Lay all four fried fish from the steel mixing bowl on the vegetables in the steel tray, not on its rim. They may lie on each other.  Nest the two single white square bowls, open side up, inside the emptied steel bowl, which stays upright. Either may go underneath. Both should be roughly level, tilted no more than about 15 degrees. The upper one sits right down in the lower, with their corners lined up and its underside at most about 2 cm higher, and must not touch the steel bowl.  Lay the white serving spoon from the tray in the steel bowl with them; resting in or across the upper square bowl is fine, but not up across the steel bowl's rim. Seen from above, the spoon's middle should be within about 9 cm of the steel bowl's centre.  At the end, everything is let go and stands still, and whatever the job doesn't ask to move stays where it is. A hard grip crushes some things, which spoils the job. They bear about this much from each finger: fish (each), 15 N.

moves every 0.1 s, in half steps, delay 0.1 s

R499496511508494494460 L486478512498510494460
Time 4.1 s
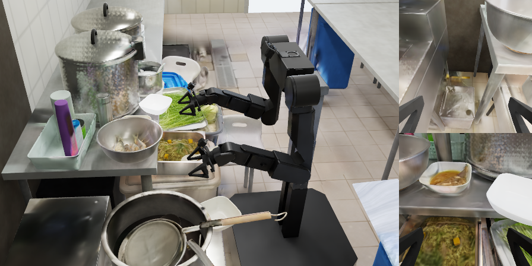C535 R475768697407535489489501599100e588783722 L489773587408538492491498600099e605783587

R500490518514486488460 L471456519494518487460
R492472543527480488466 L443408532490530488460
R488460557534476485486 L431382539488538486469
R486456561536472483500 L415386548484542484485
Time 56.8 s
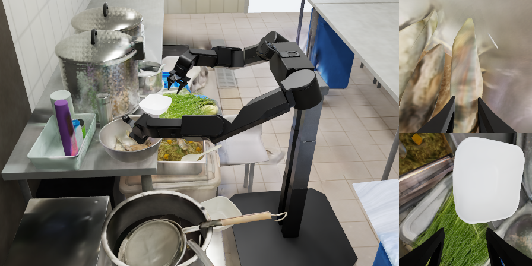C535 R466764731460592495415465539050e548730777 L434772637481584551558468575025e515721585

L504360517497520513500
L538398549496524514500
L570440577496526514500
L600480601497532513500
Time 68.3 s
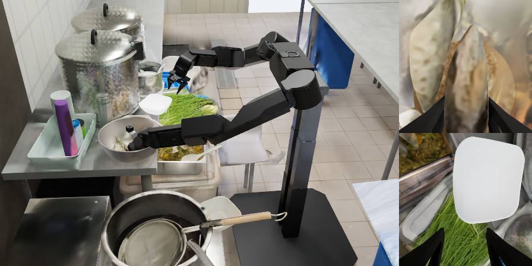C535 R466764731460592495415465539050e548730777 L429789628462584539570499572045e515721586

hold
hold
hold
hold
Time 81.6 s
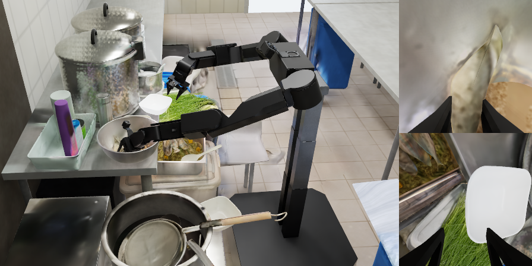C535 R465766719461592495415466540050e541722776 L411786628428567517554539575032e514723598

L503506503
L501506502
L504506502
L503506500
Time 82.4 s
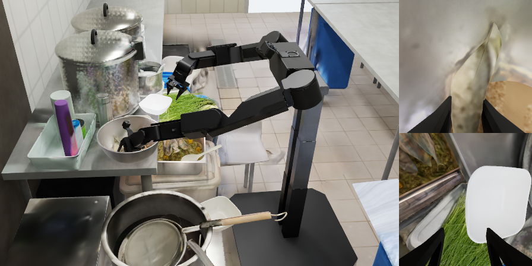C535 R465766719461592495415466540050e541722776 L412786628428568516554539575034e514723599

L503504500500502500493
L503504500500502500495
L502504496
L502504496
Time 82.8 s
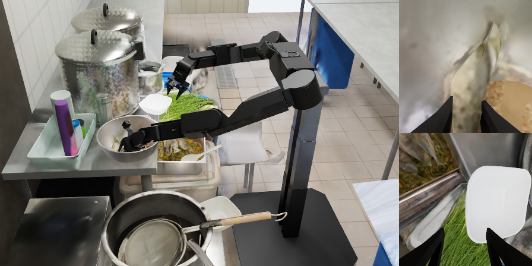C535 R465766719461592495415466540050e541722776 L412786629428567517554539575030e514723599

L502504499
hold
hold
L500502497499500498504
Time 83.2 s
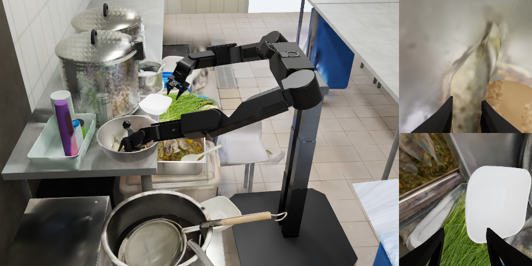C535 R465766719461592495415466540050e541722776 L412786629428567517554539574030e514723599

hold
L499500493500498500495
L501500494500498500493
L500500500500498500495
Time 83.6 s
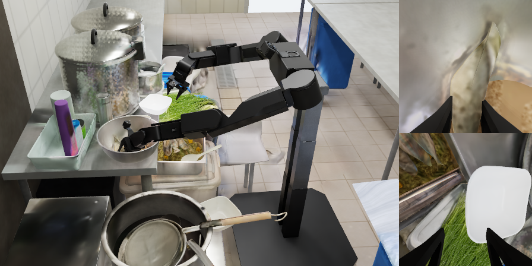C535 R465766719461592495415466540050e541722776 L412786629428567517554539574030e514723599

hold
hold
L499500493
L499500496500500500507
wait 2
L499500496
L499496496
L499492496
L500490503
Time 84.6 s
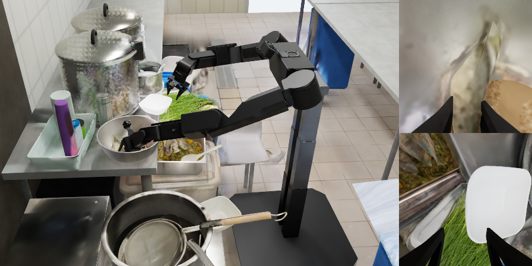C535 R465766719461592495415466540050e541722776 L412786630428567517554539574029e514723599

L498490501
L496490501
L496490501
L496490501
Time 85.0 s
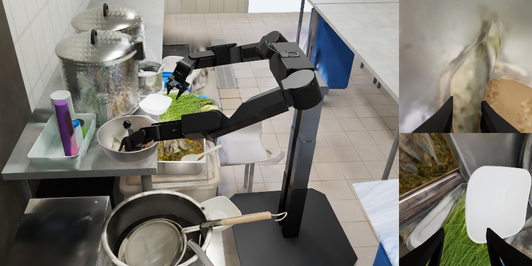C535 R465766719461592495415466540050e541722776 L412786630428568517555539574029e514724598

L496490501
L496490501
L496492501
L496490501
L497488500
L497486500
L496488498
L494490499
L494490499
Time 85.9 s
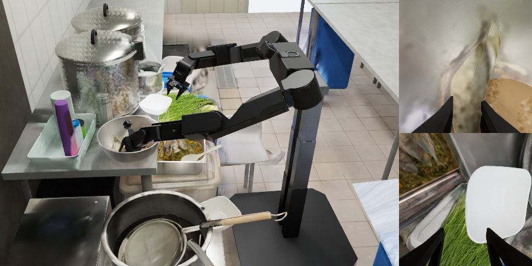C535 R465766719461592495415466540050e541722776 L413786629429568517555539574029e515724597

L494490502
L494488502
L494488502
L494490502
L497494503
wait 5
R489528499500500500484 L500492500
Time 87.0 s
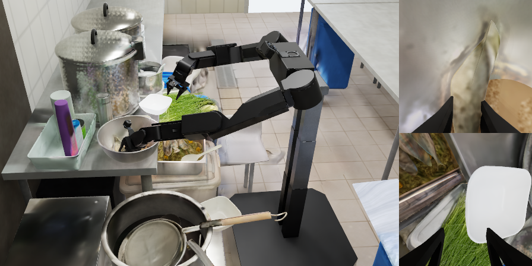C535 R465766719461592495415466540050e540723775 L413786629429568517555539574029e515724597

R476558499500500500485 L502486499
R476574502502502496494 L498478501
R484572506503502495500 L497476497
R488562510503502495500 L499486498
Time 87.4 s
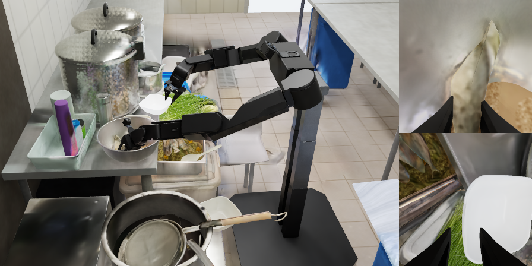C535 R460773718459591494415465539034e538725773 L412783630429568517555539574028e515724595

R492554509 L498492501
R496536508
R504524507
R506514508
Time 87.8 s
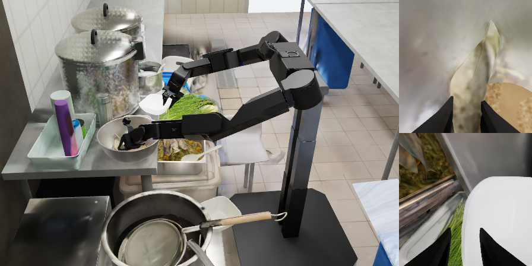C535 R458780718460592494415466540034e536728770 L412782629428568517555539574028e515724594

R506512508
R505512506
R505512506
R505510506
R503506503
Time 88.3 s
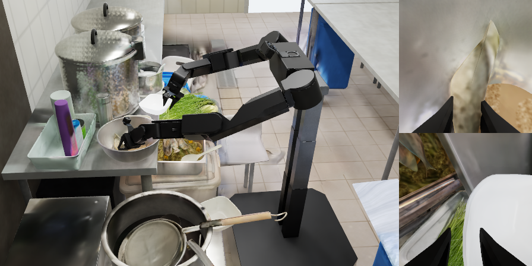C535 R458781718461592495415466540034e537728770 L412782630428567518555539574028e515724594

R501502504 L500502497
hold
hold
hold
R500500500500500500466 L503480497
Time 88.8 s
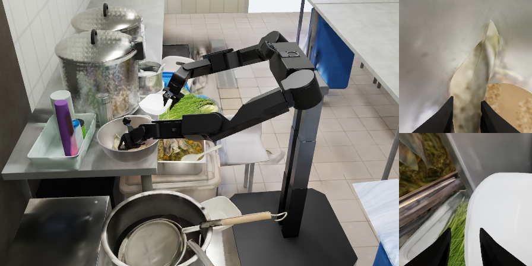C535 R459782718461592495415466540034e537728770 L412782630428568517555539574028e515724593

R501500502500500500466 L503456497
R501500502500500500482 L500426503
L496408511
L494410518504504505500
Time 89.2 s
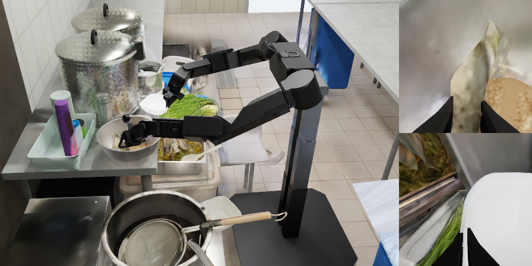C535 R459781719461592495415466540005e537728770 L414776627430570516555538575028e516725588

L493414514502504506500
L491436508499502506500
L491464502
R501488502 L497490503
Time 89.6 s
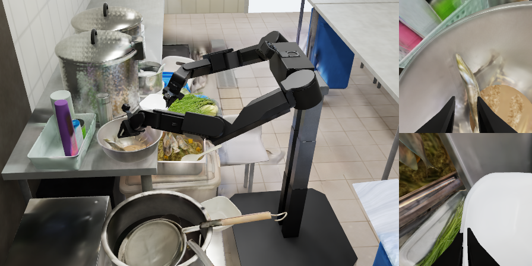C535 R459781719461592495415466540005e537728770 L413764629429568517555538575025e516723585

R503474503 L497494503
R500500500 L500500500
R500500500500500500497 L500500500
R504500502
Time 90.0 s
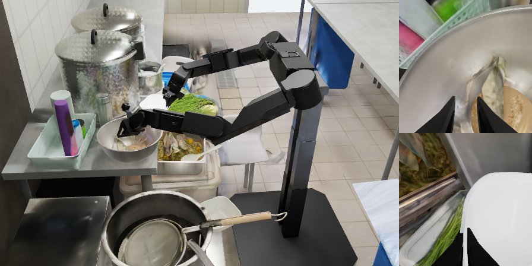C535 R459781718461592495415466539004e537728770 L413764629429568517555538575025e516723584

L497496500
hold
hold
hold
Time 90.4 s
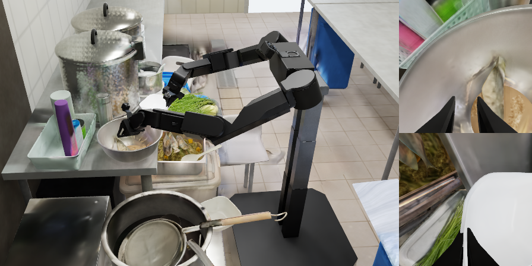C535 R459781719461592495415466539004e537728770 L413764629429568517555538575025e516723584

hold
hold
hold
R501488502 L505512506508496494531
R501474504 L510526509513494487531
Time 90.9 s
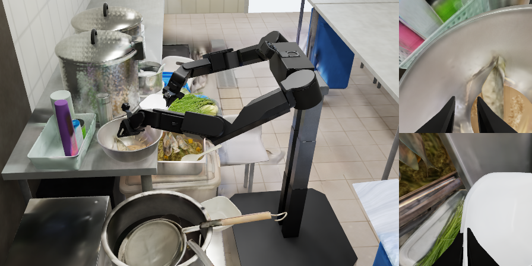C535 R459780718462592495414467540004e537728771 L413764629429569517555537575032e516723585

R509454521 L515540508517492483518
R515436537 L516546516519490482500
R515416552502500509497 L519554523519492479500
R514400554499500511497 L522556526520492478500
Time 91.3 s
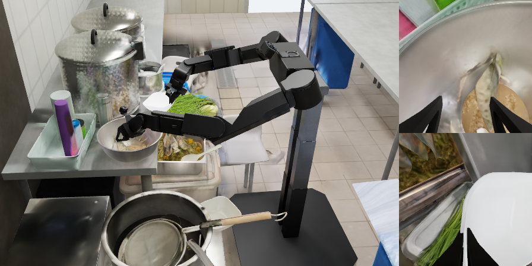C535 R464776723466594495413471539004e539724774 L415768629435573521553524581055e516724586

R508408540497500513497 L517546514516492482500
R500424531500500513497 L515542511513492484500
R496452511499500508497 L510528509509496490500
R491466502499500508497 L509518511505500496500
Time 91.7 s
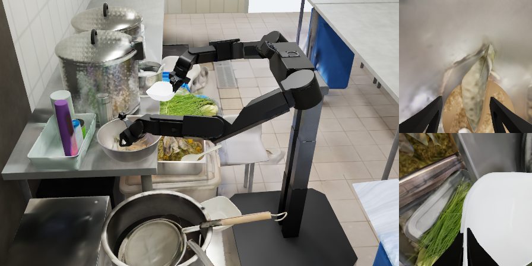C535 R467765730465593495413469539004e545717780 L417775631442577525551510586055e516725588

R490472501499500508497 L505510509
R490472501499500508497 L505510509
R488472502499500508497 L505508506
R490472503499502508497 L505506509
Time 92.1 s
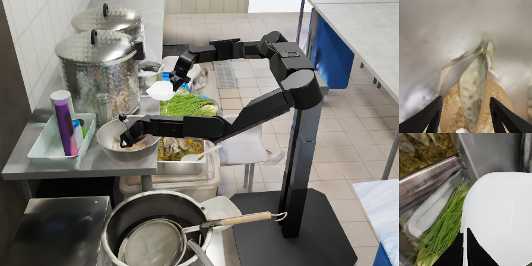C535 R467764730464593495413469539004e545717781 L418776631442578526551509586055e516726589

R491478505499502506497 L504506507
R494488502e500488503 L502504506
R496494501 L499498506
L499498506
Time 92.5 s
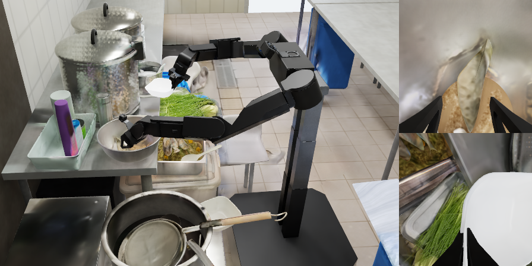C535 R466761730461592495415466540004e545716781 L418777632443578526551508586055e516726589

R502506499
R503506497
R503504497
hold
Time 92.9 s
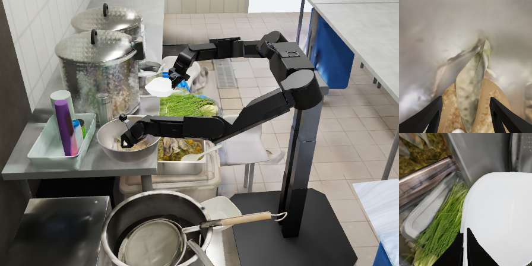C535 R466761730461592495415466540004e545715781 L418777632443578527551508586055e516727589

hold
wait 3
L500518500
L501542502
L506552498
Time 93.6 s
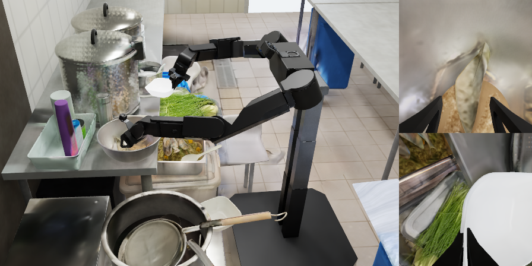C535 R466761730461592495415466539004e545715781 L417778633441576528551507586055e516727590

L505548491493498495500
L503540487495498497500
L504538486495500497500
L503524487495500497495
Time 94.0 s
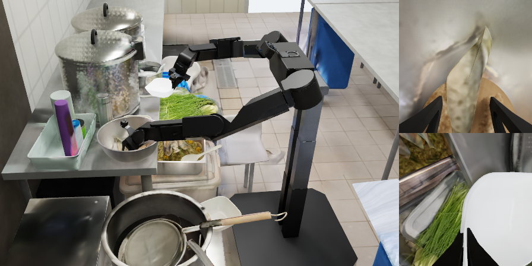C535 R466761730461592495415466539004e545715781 L418786634443577529550505586055e516726594

L500508487493500498495
L498502488494500499494
L499502490496500501494
L499504490496500501494
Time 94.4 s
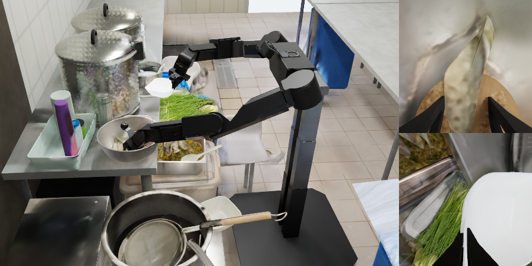C535 R466761730461592495415466539004e545715781 L419788633443577528550505586048e515726596

L499504490496500501494
L499504490496500498494
L499504493
L499504490
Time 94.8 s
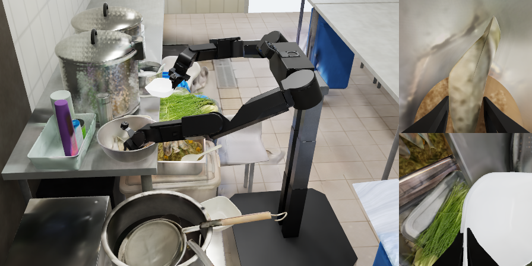C535 R466761730461592495415466539004e545715781 L419788633444578528551506586039e515725596

L502504496
hold
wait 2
L500500500500500500495
L500500500500500500495
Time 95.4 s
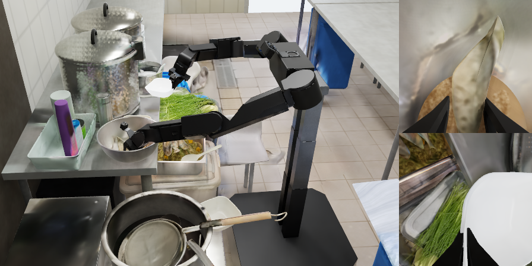C535 R466761730461592495415466539004e545715781 L418788633443578527551507586037e515725596

hold
hold
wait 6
L501500502501500502495
L500500500500500500495
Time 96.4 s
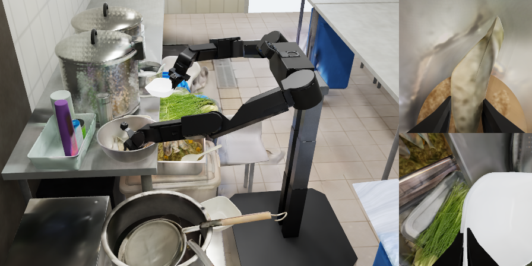C535 R466761730461592495415466539004e545715781 L418788633443578527551507586033e515725596

L499496506
hold
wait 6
L504500499499496498500
L510500497496492495500
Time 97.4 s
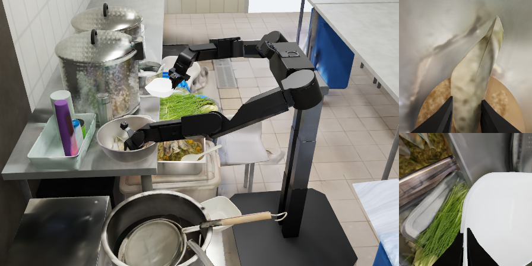C535 R466761730461592495415466539004e545715781 L418788632444579526550508586030e515725596

L518496503496490493500
L523496496498484488500
L524492498498482488500
L524492498497482487500
